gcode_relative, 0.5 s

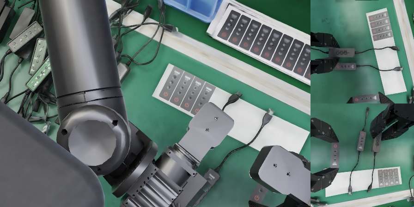R 269 -250 69, -1 24 -97, 100 6 1, 71. L 192 -115 60, 10 -2 -99, -11 -99 1, 25. Camera 138 -98 750, 20 13 -97, 57 -82 1

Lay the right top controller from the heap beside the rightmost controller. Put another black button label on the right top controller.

T1 G91 G1 X0.0 Y0.4 Z0.5 A-0.1 B0.0 C0.2 S60.8
T2 G91 G1 X-0.3 Y-2.4 Z-28.1 A0.0 B-0.1 C0.1 S39.8
